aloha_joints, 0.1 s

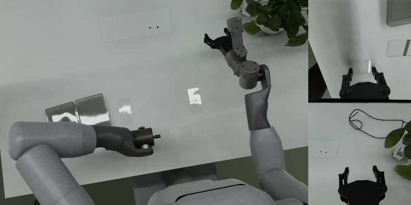R joints 8 7 -2 -86 4 40 8, 574 -217 114, 81 13 -58, 14 -99 -2, 72. L joints -82 30 134 -114 108 -51 -10, 221 121 24, -1 1 -100, 100 1 -1, 58. Camera 220 83 1131, 13 -2 -99, -16 -99 0
[-1.438, 0.525, 2.339, -1.985, 1.883, -0.882, -0.181, 0.81, 0.137, 0.126, -0.034, -1.500, 0.074, 0.694, 0.138, 1.00]

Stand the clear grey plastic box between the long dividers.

[-1.560, 0.602, 2.343, -2.076, 1.900, -0.903, -0.108, 0.82, 0.137, 0.126, -0.034, -1.500, 0.074, 0.694, 0.138, 1.00]
